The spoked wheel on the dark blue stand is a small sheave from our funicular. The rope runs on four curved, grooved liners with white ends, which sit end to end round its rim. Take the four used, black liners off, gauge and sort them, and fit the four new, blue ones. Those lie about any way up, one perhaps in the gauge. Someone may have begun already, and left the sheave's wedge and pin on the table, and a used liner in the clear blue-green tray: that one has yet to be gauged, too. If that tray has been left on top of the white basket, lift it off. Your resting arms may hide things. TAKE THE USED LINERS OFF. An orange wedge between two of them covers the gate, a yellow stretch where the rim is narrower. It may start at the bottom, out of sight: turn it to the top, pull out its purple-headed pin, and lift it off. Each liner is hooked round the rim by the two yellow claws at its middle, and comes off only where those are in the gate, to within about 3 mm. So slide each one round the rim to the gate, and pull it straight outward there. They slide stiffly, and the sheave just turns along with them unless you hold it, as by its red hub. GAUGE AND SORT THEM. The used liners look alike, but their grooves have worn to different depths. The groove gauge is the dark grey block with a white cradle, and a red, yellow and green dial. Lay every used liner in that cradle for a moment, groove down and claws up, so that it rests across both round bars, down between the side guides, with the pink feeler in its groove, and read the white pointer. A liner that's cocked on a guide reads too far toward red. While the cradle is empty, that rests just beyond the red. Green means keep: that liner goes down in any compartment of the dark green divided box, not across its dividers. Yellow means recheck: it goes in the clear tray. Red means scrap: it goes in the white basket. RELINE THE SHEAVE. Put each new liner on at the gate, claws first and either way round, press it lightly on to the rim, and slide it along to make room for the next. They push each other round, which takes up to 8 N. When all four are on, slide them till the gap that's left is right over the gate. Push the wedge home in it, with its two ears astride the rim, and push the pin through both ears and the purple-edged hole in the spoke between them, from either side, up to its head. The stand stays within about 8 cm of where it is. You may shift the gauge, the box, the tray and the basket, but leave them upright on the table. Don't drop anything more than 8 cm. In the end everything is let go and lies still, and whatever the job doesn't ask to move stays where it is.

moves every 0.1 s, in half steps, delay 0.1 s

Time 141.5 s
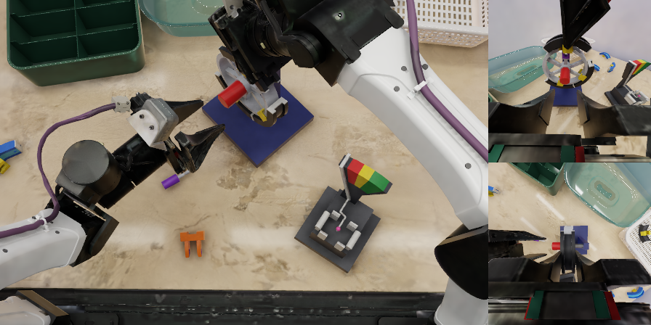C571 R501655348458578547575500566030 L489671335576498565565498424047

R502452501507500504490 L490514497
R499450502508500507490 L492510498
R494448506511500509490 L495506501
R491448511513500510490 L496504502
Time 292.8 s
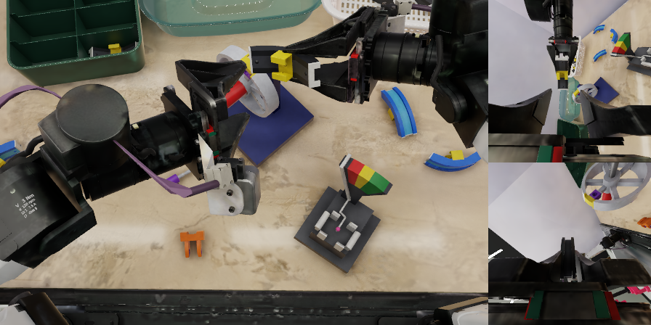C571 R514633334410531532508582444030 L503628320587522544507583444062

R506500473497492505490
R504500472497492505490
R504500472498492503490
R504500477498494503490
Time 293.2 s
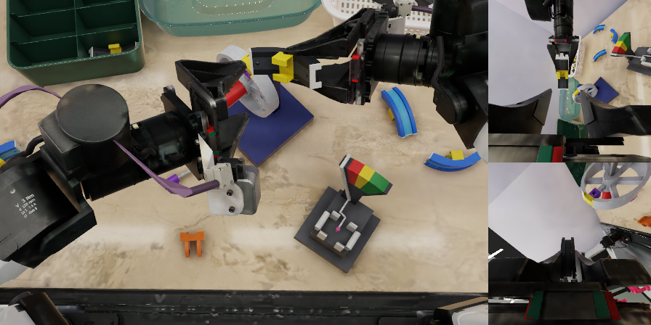C571 R515633333410530531508582443030 L502628320587522544507583444062

R502498485
R502502492
hold
R499504502
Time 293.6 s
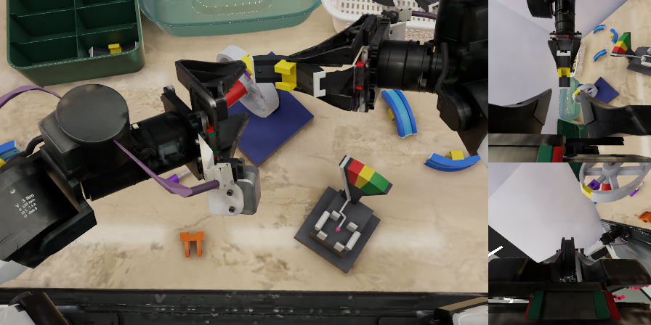C571 R515632330409529529508582444030 L502628320587522544507583444062

R499504502
R499504502
R499504502
R499504502
R499504502
R499504502
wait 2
L501498505
L501496510499498497500
R501502503 L511498525
R501502503 L518500541502496497500
L526508547
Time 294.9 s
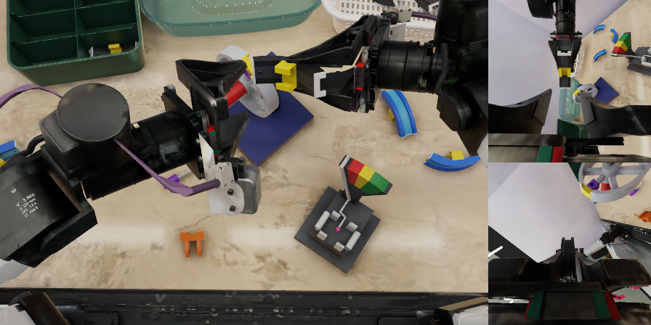C571 R515632330409529529508582443030 L503628321587523544507583444062

L526510547502496497500
L520504542503496495500
L515494534504496493500
L511488532504496493500
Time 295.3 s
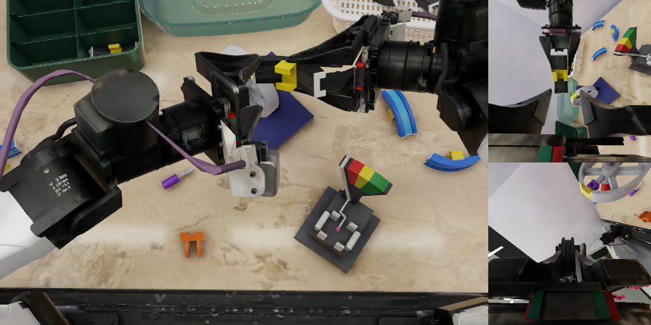C571 R515632330409529529508582443030 L507633325586526544505582442062

L508488530504496493500
L508490530504496493500
L507496527503498495500
L507496525503498495500
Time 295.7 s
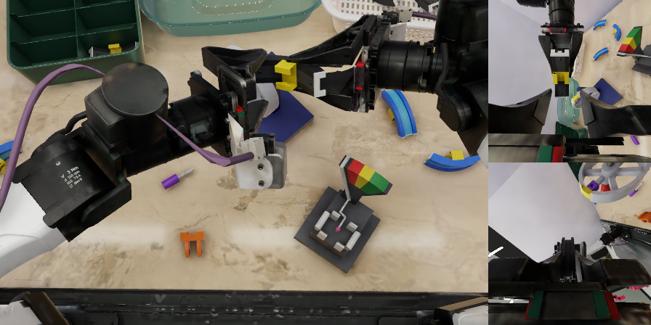C571 R515633331409529529508582443030 L509634328586525544506582443062

L505494524
L506492522503498495500
L505490519503498495500
L503488518503498495500
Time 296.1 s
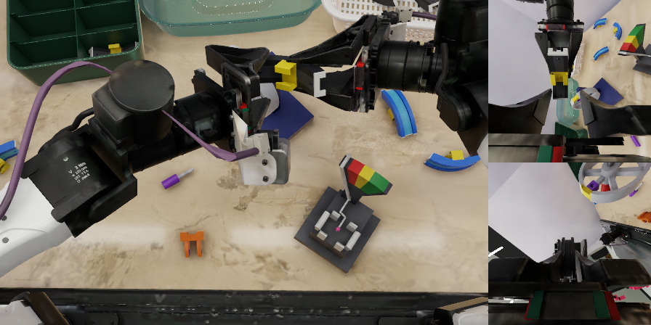C571 R515633331409529529508582443030 L509635329586526545506581442062

L500488516503498495500
L500486516503498495500
L500486516503498495500
L500486516503498495500
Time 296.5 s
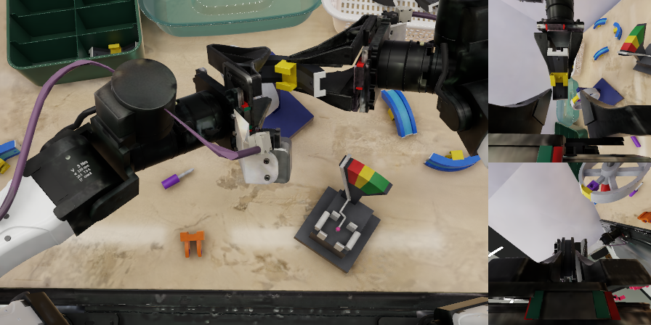C571 R515633331409529529508582443030 L510635329586526545505581442062

L500490512
L501494505
L502496501
hold
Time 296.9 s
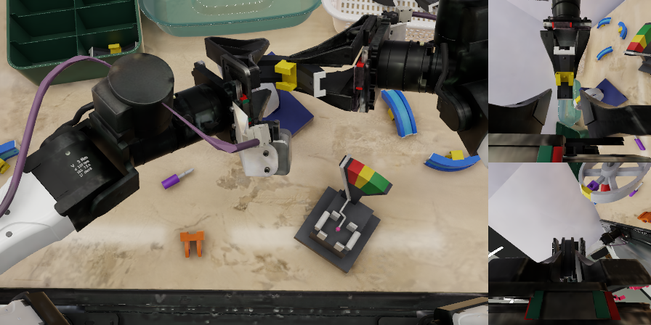C571 R515633331409529529508582443030 L509634331585524546508582443062

hold
hold
L501504498
hold
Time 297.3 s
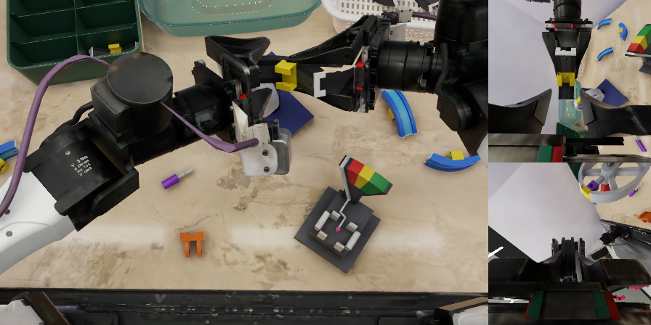C571 R515633331409529529508582443030 L510633331586523546508582444062

hold
hold
L500502500500500500460
L500504500500500500460
L500502500500500500464
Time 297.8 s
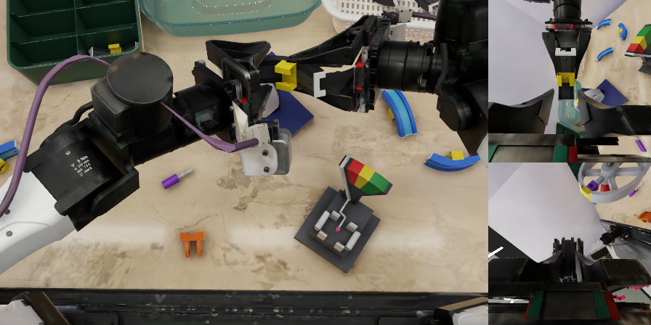C571 R515633331409529529508582443030 L510633331586523546508582444052

L500500500500500500486
L500500500500500500487
L500500500500500500487
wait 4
R500500500500500500525
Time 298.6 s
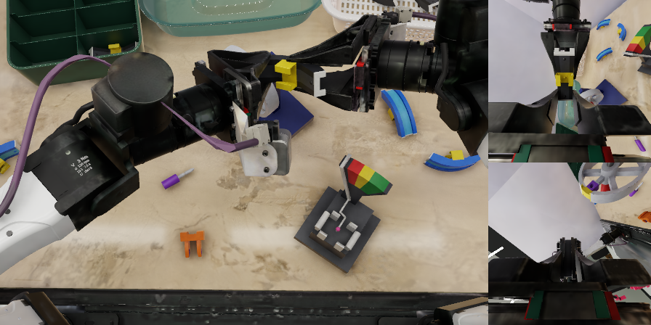C571 R515633331409529529508582443030 L510633331586524545508582443030

R500500500500500500525
R500500500502500501522
hold
hold
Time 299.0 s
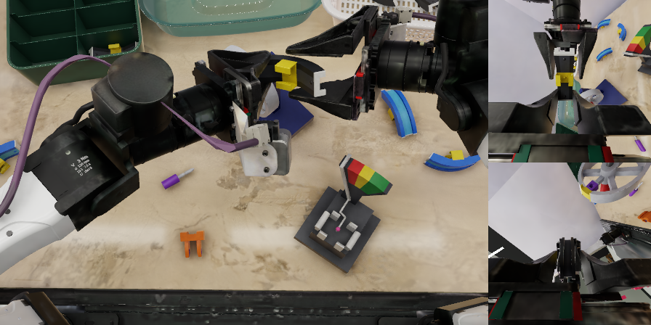C571 R515633331409529529508582443054 L510633331586523545508582443030

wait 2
R499502497502498501500
R501502494500496500500
R515506486498492499500 L498506499
R528508479498488499500 L497510498498500503490
R552502491501492498500 L491534483489500515490
R569492505505498499500 L484556468479502525490
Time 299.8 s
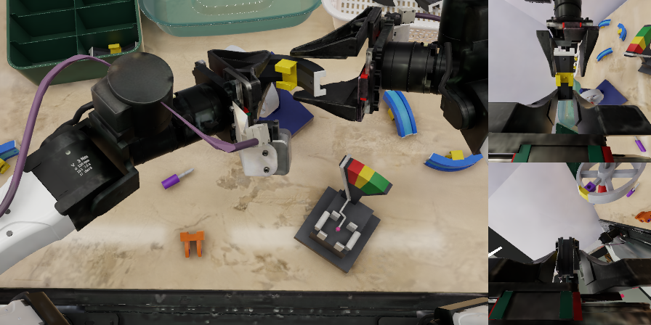C571 R516633330409529528509582443054 L510633331586523545508582443030

R563484532513504498500 L479562449473506535490
R550480554518506497500 L474554434469506538490
R531484555518504497500 L476534430474508533490
R520490565515504497500 L476530421474510533490
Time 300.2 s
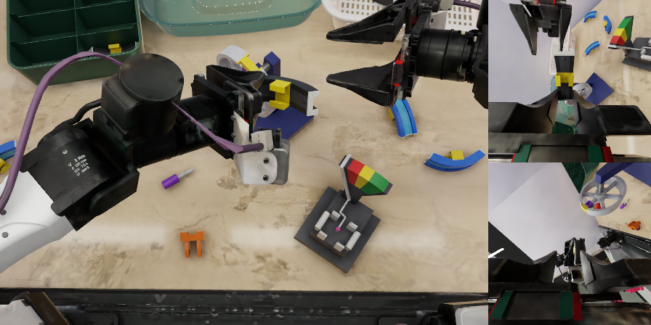C571 R528633337411530535507584447054 L508640327583539541497575434030

R516492572516506496500 L473532419472510537490
R514488568516506496500 L475526428477508533490
R511486557516506496500 L479532425475510536490
R509488544514506496500 L482546423470510540490
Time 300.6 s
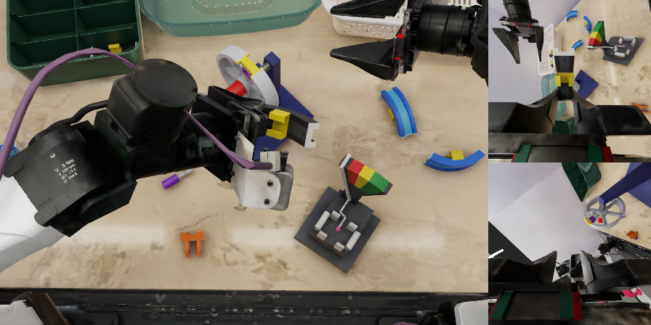C571 R529635346412530537507585448054 L507641319580551533486568428030

R508484530511504497500 L491560419464512546490
R507484520511502497500 L499568418463512548490
R506484513510502499500 L504578421461514551490
R507486508508502498500 L506584422463514552490
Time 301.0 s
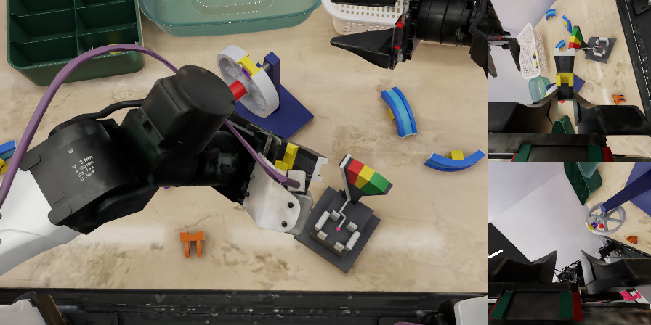C571 R530635350413530539507586450054 L509645310573565521472556422030

R505486507508502498500 L512586428463514552490
R505486507508502498500 L515588430463514552490
R503488506507502500500 L504566445470510540490
R501492505 L506564446471512539490
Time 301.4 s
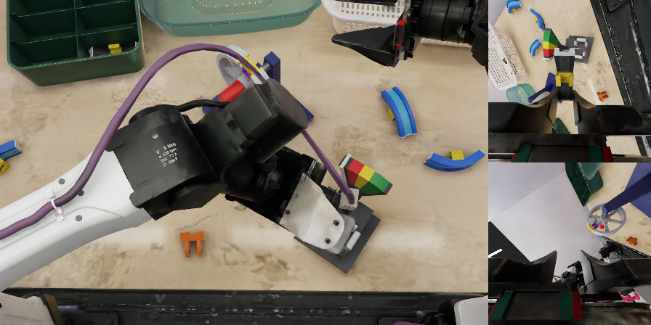C571 R530634351413530540508587452054 L516657302556582503455534417030

R502496504 L506562441468512539490
L511552444471514534490
L523560449472514532490
L523562453475514532490
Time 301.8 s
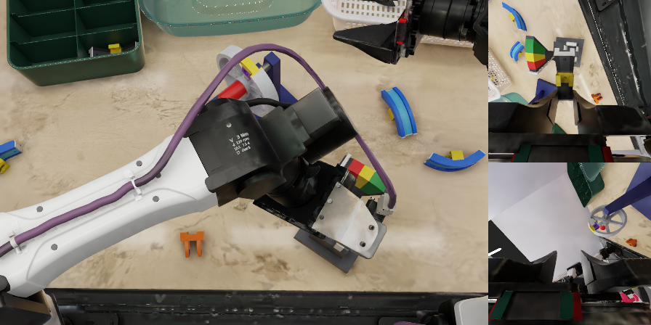C571 R531633352414529541508588453054 L522666299545589492449519416030

L530552460477514528490
L529554466481512521490
L518552469484510516490
L507544472488510514490
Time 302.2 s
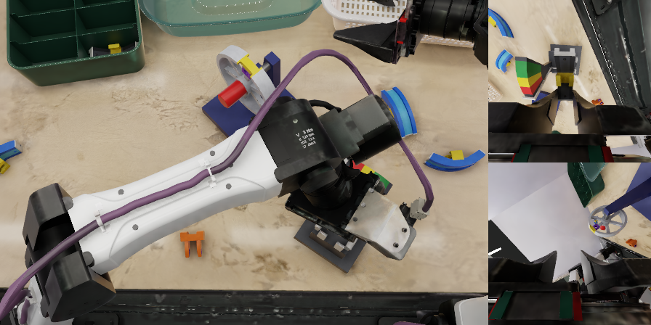C571 R531633352414529541507588454054 L530675298537592485445508417030

L503526474491508508490
L500522477492508507490
L491522479491508508490
L489524480491508508490
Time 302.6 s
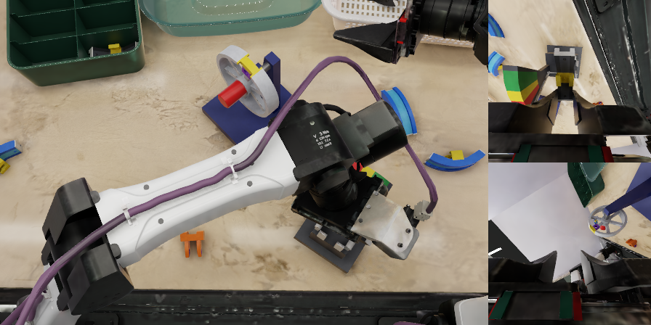C571 R531633352414529541507588454054 L532680298534592483444505417030

L484530479491508511490
L483526481491506511490
L485524482491506511490
L486526485491506511490
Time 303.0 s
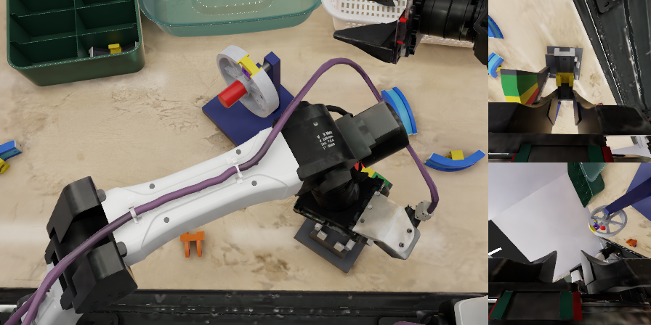C571 R531633352414529541507588454054 L532682298534592482444505417030

L486528488491508511490
L488520489492506509490
L490512490493506508490
L490504490495506504490
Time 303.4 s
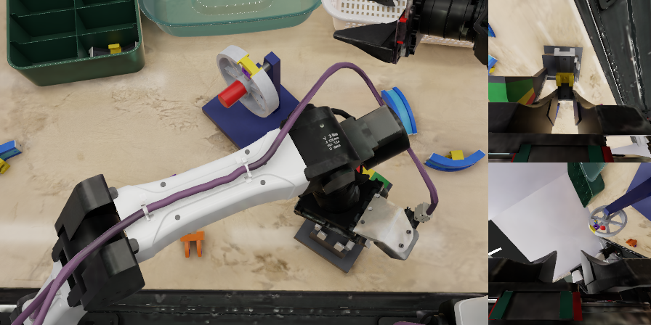C571 R531633352414529541507588454054 L532685298531593481444502417030

L490500490495506504490
L488500489495506504490
L485500489494506506490
L486500488494506506490
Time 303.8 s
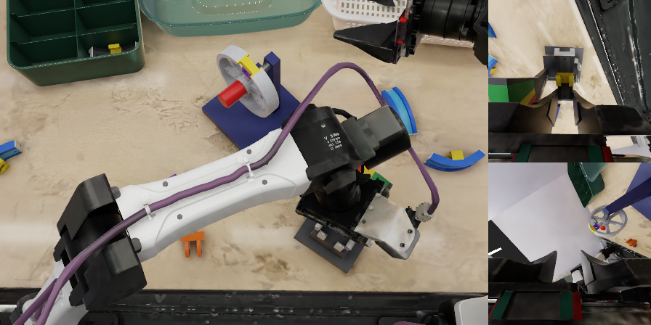C571 R531633352414529541507588454054 L533685299531593481444502417030

L486500488494506506490
L485502487494506506490
L484504488494506506490
L487504490494504506490
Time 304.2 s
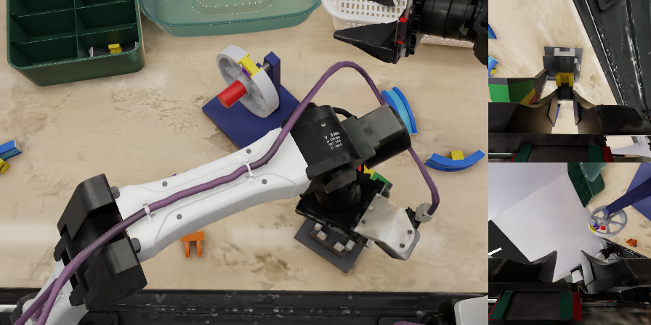C571 R531633352414529541507588454054 L533685298531593481443502418030

L490504494
L495502497
hold
hold
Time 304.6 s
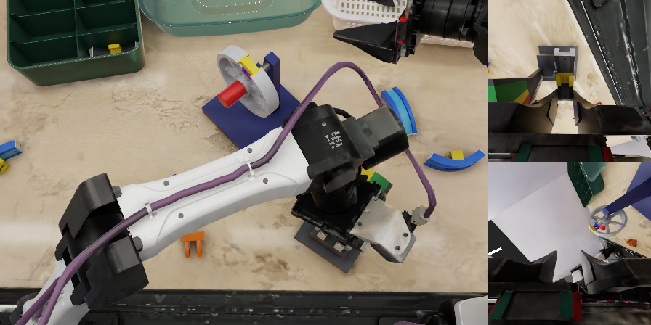C571 R531633352414529541507588454054 L531685297528593478442498419030

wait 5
L503502502
L505502503502500497490
L507508504
L507514504
L505516503
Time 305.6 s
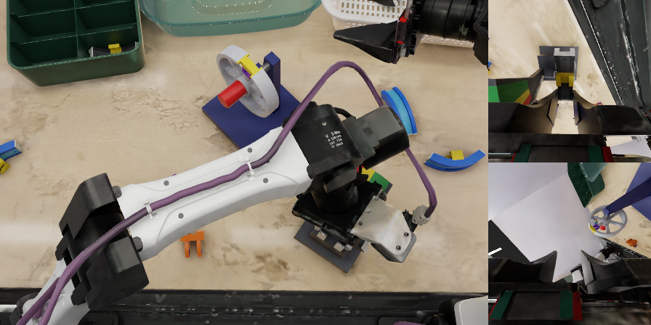C571 R531633352414529541507588454054 L532685297529593478442499419030

L502522501
L497526501499502502490
L496526500
L496522500
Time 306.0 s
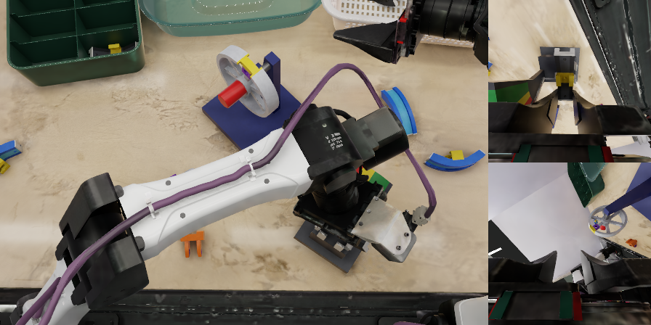C571 R531633352414529541507588454054 L532686297530593478442499419030

L494526499
L497522498
L498516499
L500508500
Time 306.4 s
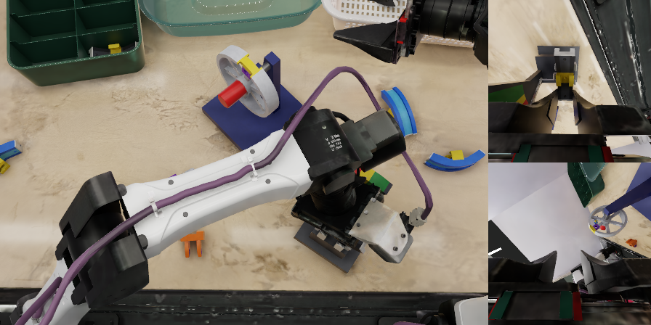C571 R531633352414529541507588454054 L531689297529593478441498419030

L500508500
L498508499
L498508499
L498504499
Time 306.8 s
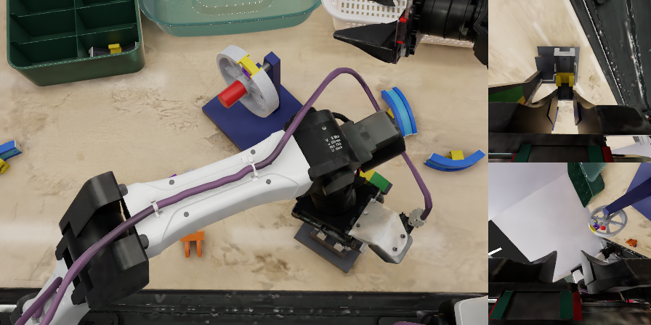C571 R531633352414529541507588454054 L532689297529593477441498419030

hold
hold
hold
hold
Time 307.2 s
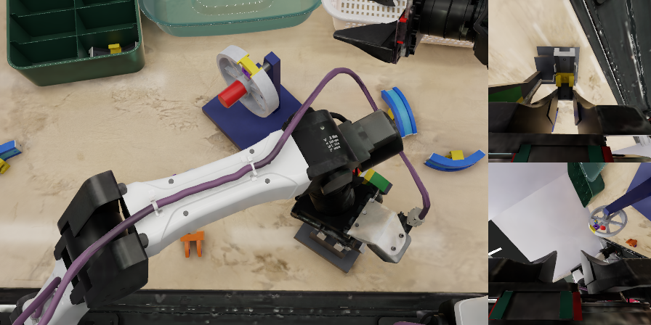C571 R531633352414529541507588454054 L531690297529593477441498419030

hold
L499500502501500503514
L500500504502500501513
L498500503499500502511
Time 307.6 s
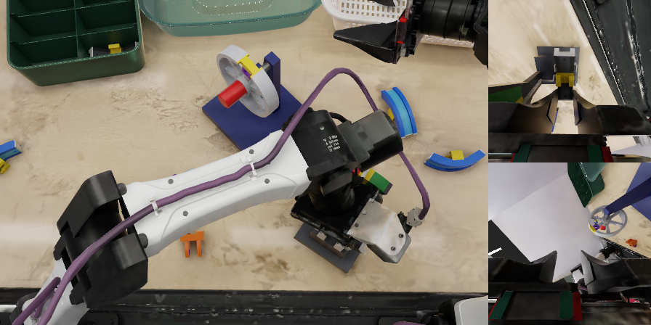C571 R531633352414529541507588454054 L531690297529593477441499419036

L496500502
L491496495497500505500
L485490487497500510500
L485470487498502508500
L486452488499504506500
L479436509500504500500
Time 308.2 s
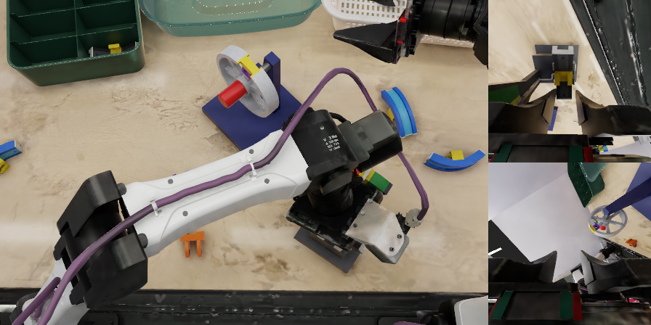C571 R531633352414529541507588454054 L530689297528593477441497419042

L468434528
L462450529500502500500
L463456527
L473460519
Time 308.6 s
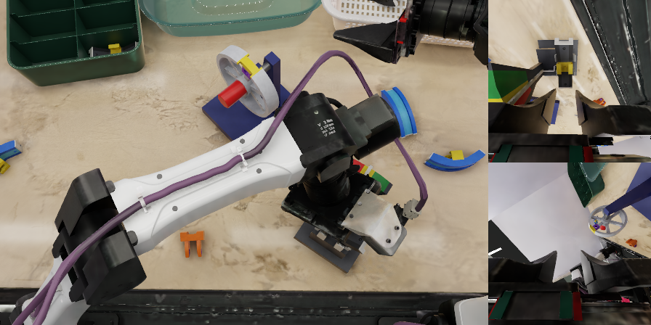C571 R531633352414529541507588454054 L528684300527593477439498420042

L479458509500500496500
L482458508
L481456510500496496500
L482462508
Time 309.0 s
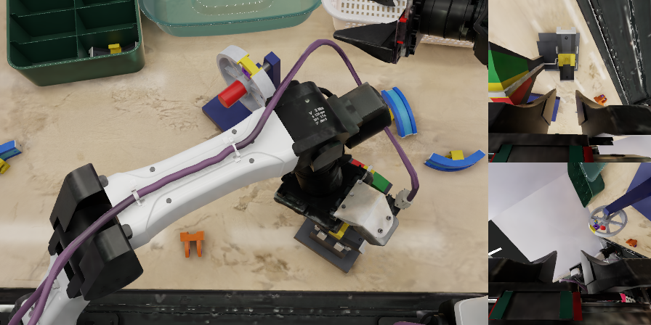C571 R531633352414529541507588454054 L526683303527594477440498420042

L485468503
L488470497
L490470497
L490470497
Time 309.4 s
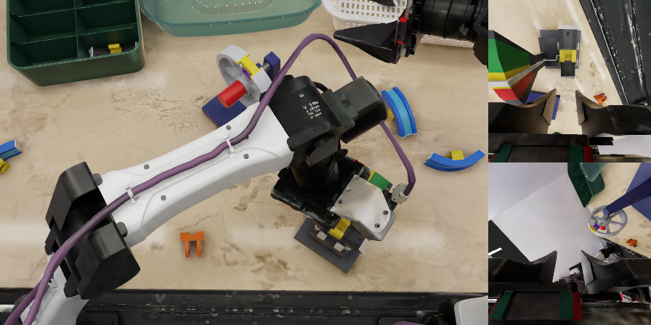C571 R531633352414529541507588454054 L525682304527594478441498420042

L490470497
L492470498
L497474501
L502482501
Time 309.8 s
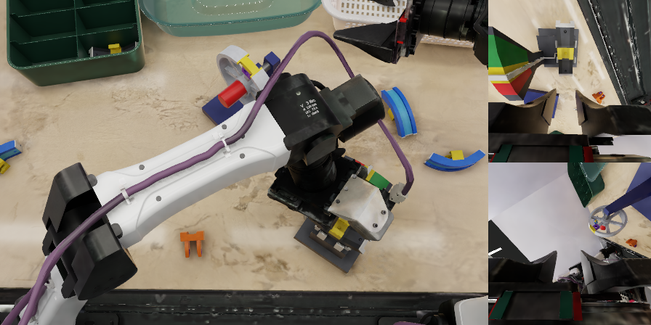C571 R531633352414529541507588454054 L523680303527594478441498419042

L503494499
L502504497
L502508497
L504508498
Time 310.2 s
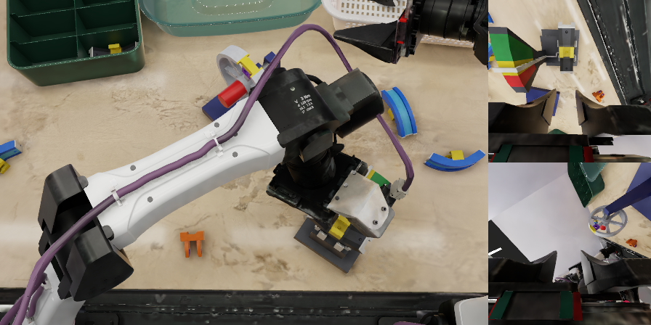C571 R531633352414529541507588454054 L523678304529593478441499419042

L503508499
L501508498
L501508498
L500508500
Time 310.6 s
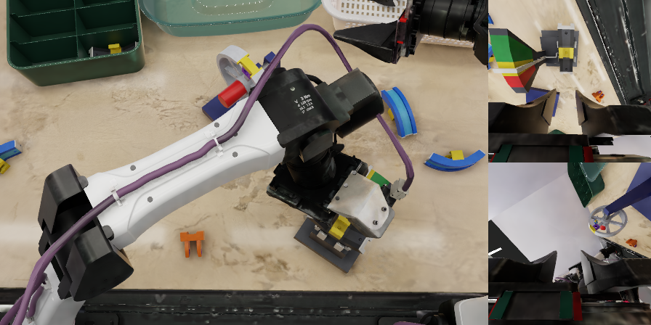C571 R531633352414529541507588454054 L524678304529593478441499419042

L498508499
L498508499
L511504497495502493500
L522502494493504484500
L531496490485504470500
L537488489481506457500
L534474490478504446500
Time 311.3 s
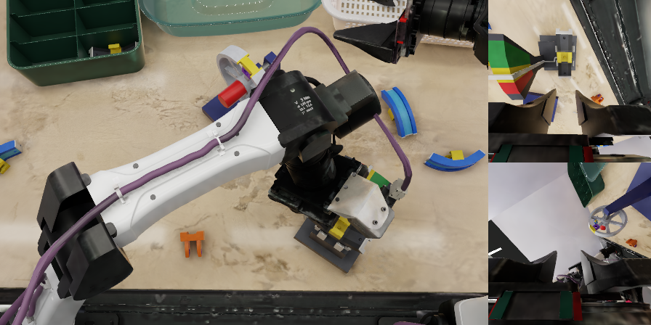C571 R531633352414529541507588454054 L525680302532590472441496420042

L533460491478504439500
L536454491477504436500
L537456489475506435500
L537462489474506437500
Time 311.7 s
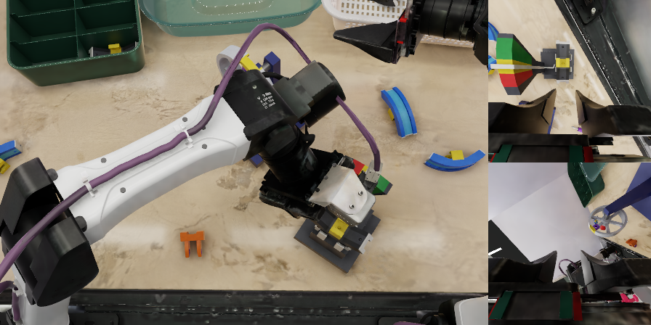C571 R531633352414529541507588454054 L525679300551577461442497419042

L535464488476506438500
L527472493479504444500
L522478494482502451500
L524492495488502465500
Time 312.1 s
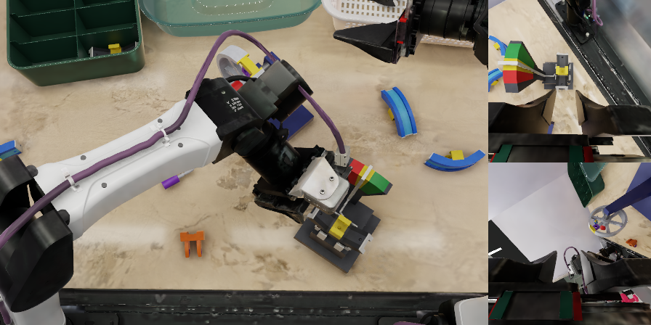C571 R531633352414529541507588454054 L526679298564560452441499419042

L525506496493502475500
L532512500498502483500
L533520503498502487500
L531526502498500492500
